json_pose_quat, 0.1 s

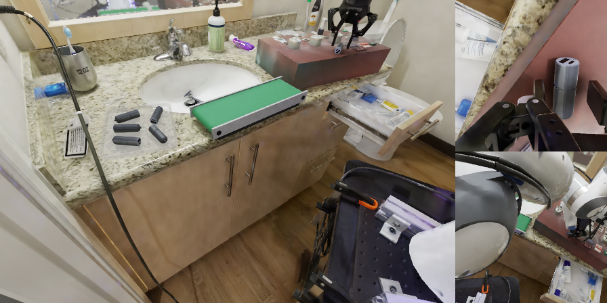R 539 321 118, 6 -2 -100, 6 100 -1, 42. Camera -309 314 354, 65 30 -70, 45 -89 4
{"arm": {"position": [0.539, 0.321, 0.118], "rotation": [0.031, 0.032, 0.999, -0.008], "gripper": 0.042}}

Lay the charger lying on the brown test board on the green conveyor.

{"arm": {"position": [0.544, 0.321, 0.106], "rotation": [0.043, 0.031, 0.999, -0.002]}}
